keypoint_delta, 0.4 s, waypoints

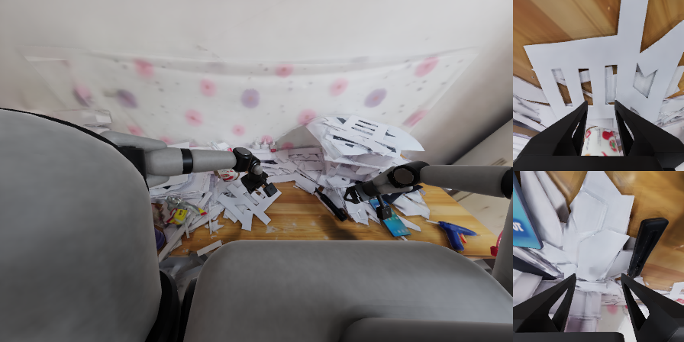R 426 522 363, -8 94 33, -95 2 -30, 72. L -11 529 402, -6 100 3, -72 -2 -69, 43. Base. Camera 588, 0 71 70, 100 -1 0

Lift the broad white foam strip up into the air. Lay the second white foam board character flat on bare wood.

R498501494521501475521493542 L500500500497500497503500503 B500500500
